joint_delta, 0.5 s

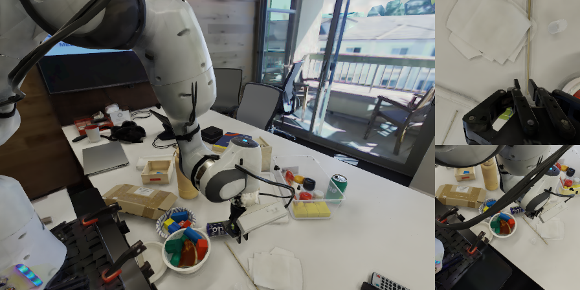R joints -33 42 6 -124 -21 167 -83, 488 -207 83, 1 -1 -100, -96 27 -1, 22. Camera 134 -514 655, 58 68 -46, 75 -66 -2

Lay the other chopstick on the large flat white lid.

R469553490508474536451499
